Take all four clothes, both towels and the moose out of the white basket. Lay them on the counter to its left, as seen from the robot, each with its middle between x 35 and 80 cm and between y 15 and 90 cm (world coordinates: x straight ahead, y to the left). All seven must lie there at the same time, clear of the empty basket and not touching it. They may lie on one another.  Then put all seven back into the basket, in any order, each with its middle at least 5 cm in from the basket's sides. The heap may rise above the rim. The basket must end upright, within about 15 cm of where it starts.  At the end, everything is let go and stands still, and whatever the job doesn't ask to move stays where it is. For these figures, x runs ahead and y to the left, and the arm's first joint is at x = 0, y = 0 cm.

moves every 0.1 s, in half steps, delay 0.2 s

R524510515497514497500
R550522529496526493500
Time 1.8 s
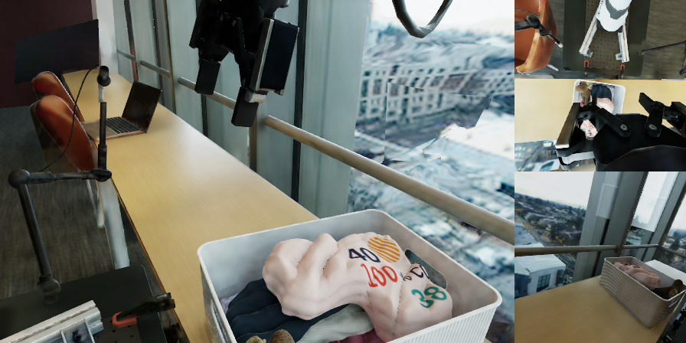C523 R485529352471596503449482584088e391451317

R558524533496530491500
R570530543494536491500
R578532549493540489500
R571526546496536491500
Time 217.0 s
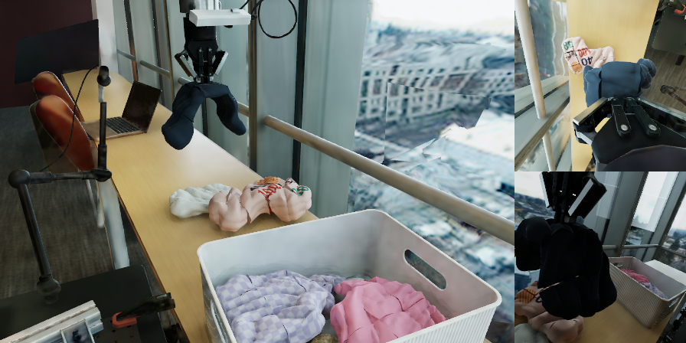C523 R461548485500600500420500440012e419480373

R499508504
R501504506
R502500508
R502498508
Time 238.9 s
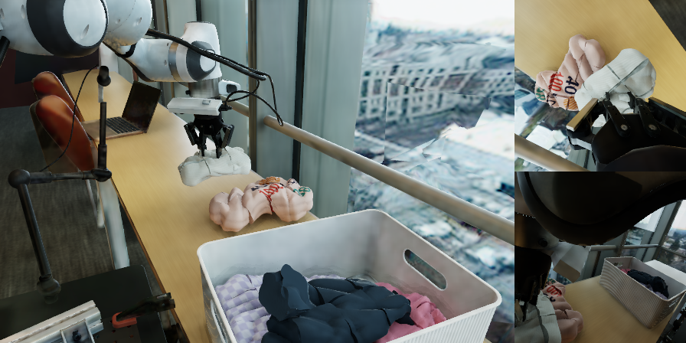C523 R463596497503600503405502531040e419500387

R497386412496500507490
R492392417496500509490
R487404421496498509490
R486410425496498509490
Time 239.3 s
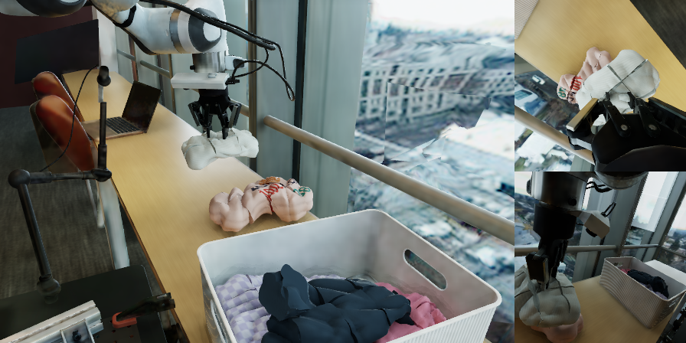C523 R468579488504600501405503532040e419488380

R489410429498498509490
R482430443498500509490
R476452454498500509490
R471472464498500509490
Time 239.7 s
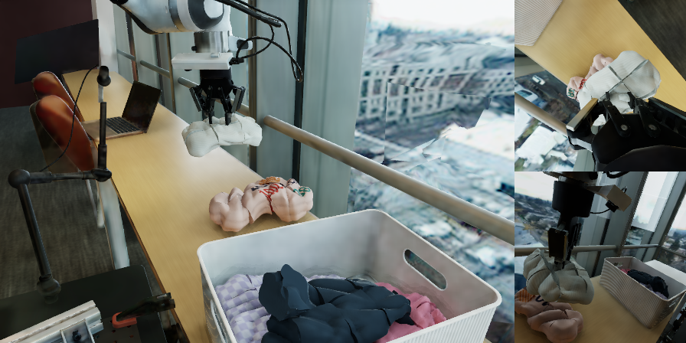C523 R471568482504600501405503531040e418481375

R469484473498500509490
R469486475498500509490
R472484476500500508490
R476482479499498506490
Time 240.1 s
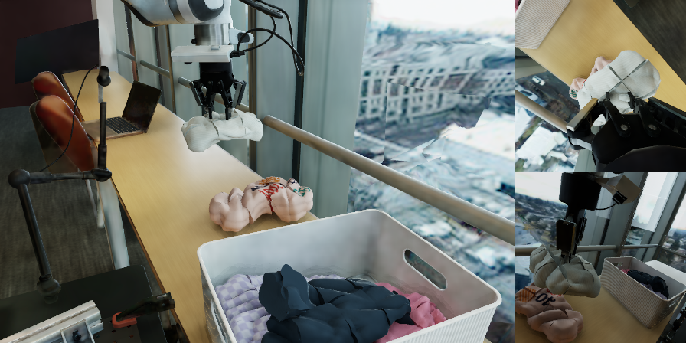C523 R471566480503600500405503531040e418479372

R484484483
R489490488
R497498495
R500504500
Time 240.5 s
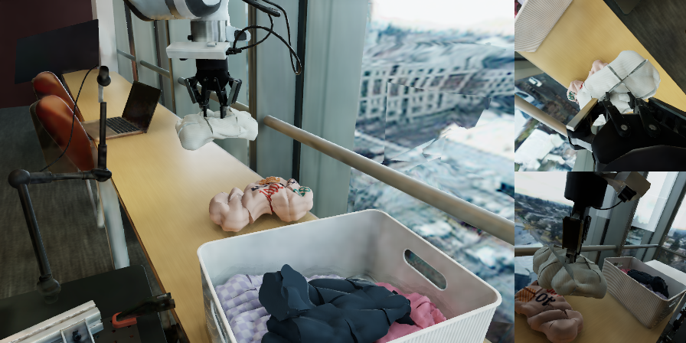C523 R468563477500600500405500531040e417476371

R503506503
R504506507
R504504509
R504502509
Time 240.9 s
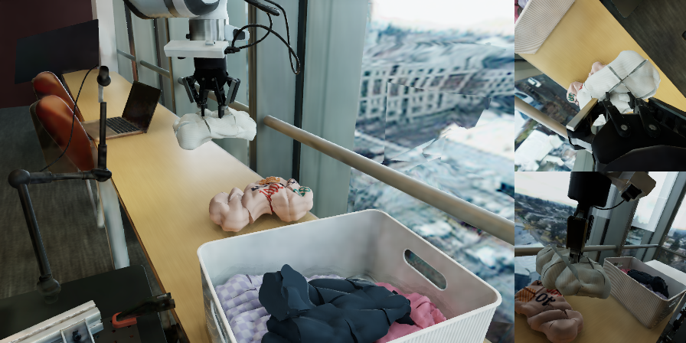C523 R467563476500600499405500531040e417475369

R504502509
R504502509
R504502509
R504502509
R523504484
R540504459
R554504435
R560504417
R555500406
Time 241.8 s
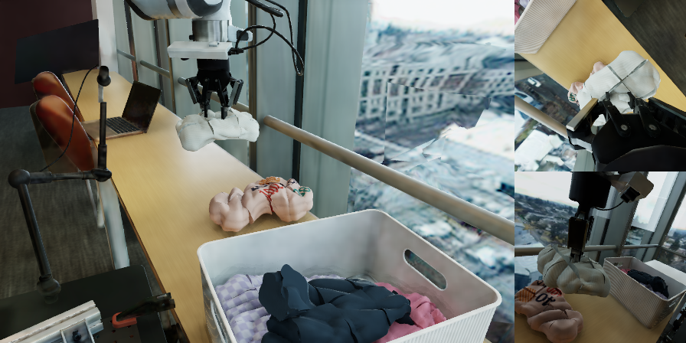C523 R470564474500600500405500531040e418475369

R548496402
R544494401
R541494399
R539494400502502500490
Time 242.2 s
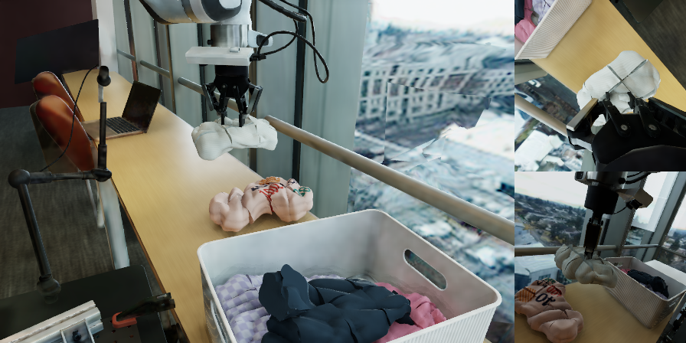C523 R481565464499600500405500531040e420473364

R541496399
R541496399
R542496401
R540496402
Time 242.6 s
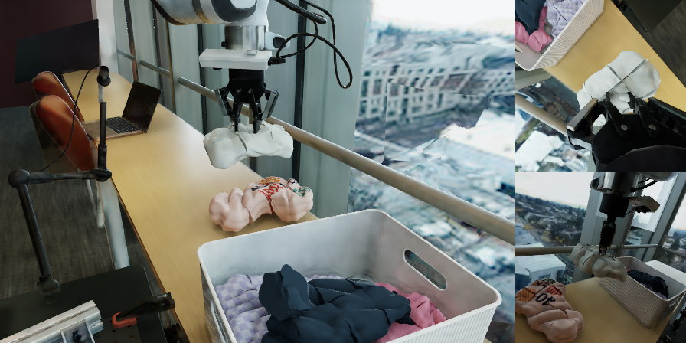C523 R490566452499600500405499531040e421469359

R540496404
R541496406
R541496406
R541496408
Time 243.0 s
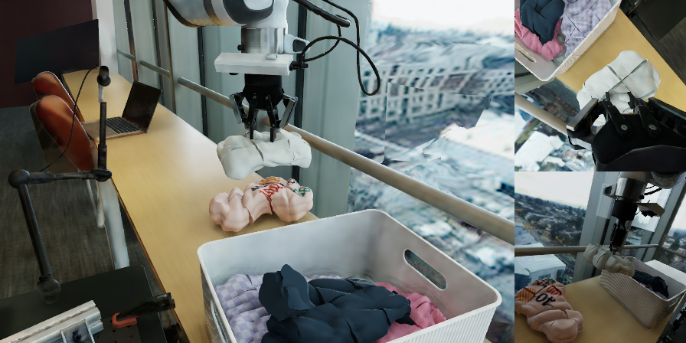C523 R498566439499600500405499532040e422467354

R541496408
R541496408
R542496410
R540496410501502498490
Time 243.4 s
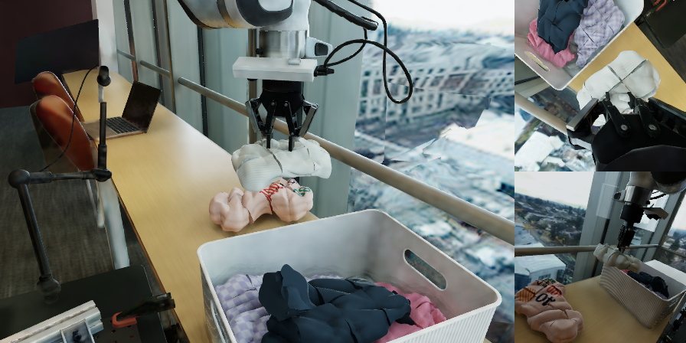C523 R507567426499600499405499532040e423465350

R540496412
R540496412
R541496414
R543498413
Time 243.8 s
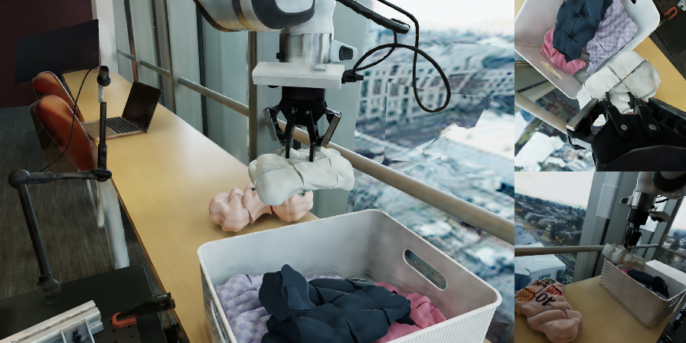C523 R516567414499600499405500532040e425465346

R543500413
R543504415
R542516418
R543528422
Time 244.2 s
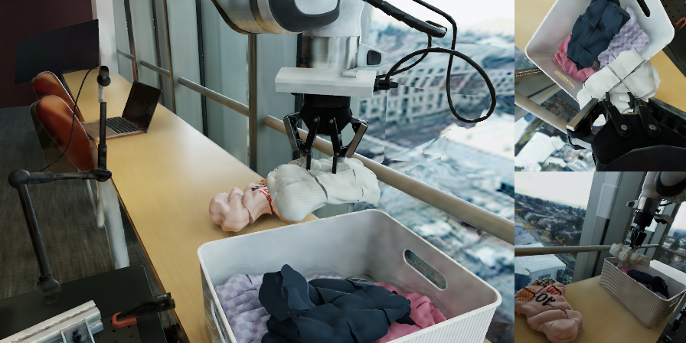C523 R524568402500600499405500532040e427465343

R542540428
R538558437
R534572446
R530580454
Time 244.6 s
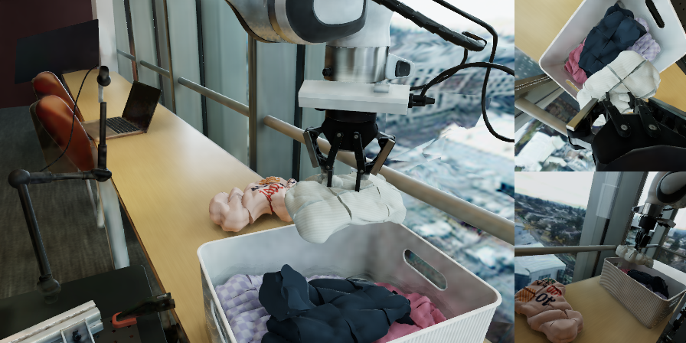C523 R531571390500600500405500532040e429466341

R523588466
R515590476
R508584484
R504568491
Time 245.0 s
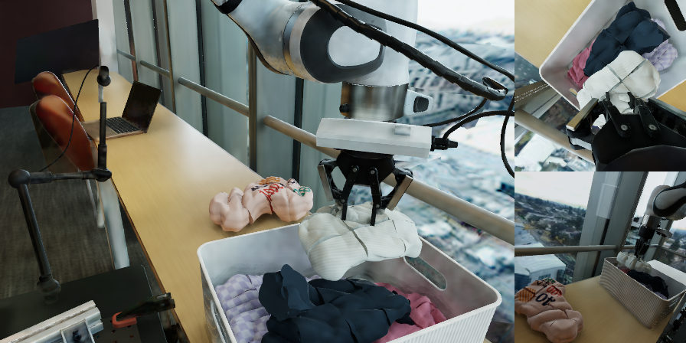C523 R536583383499600500405500532040e435469341

R502554493
R501542496
R499534496
R497528495
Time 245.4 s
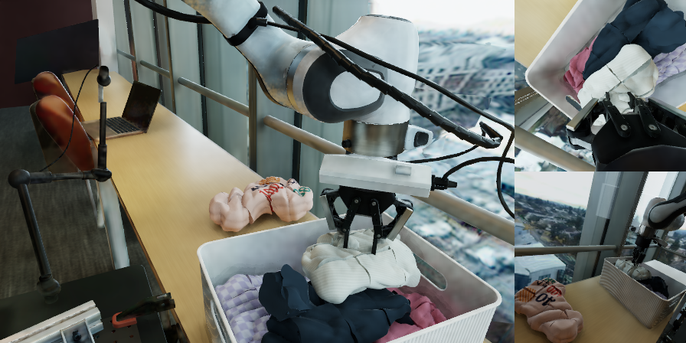C523 R537594382499600500405499532040e439473343

R497526495
R497522495
R497520495
R497520495
